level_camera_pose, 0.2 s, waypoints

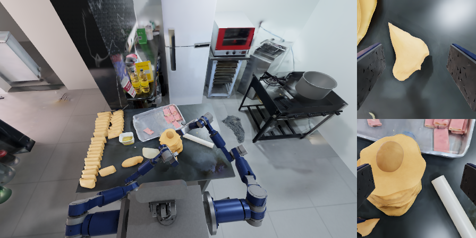R 13 943 653, -36 82 45, 78 0 62, 86. L -45 1119 469, 22 97 14, 53 0 -85, 62. Camera 1167, -1 78 62, 100 1 0
R503736413464582545578500562086 L489780367522597514553500415062

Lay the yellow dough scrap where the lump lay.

R503737413464581546578500562086 L488772367523596514553500415063
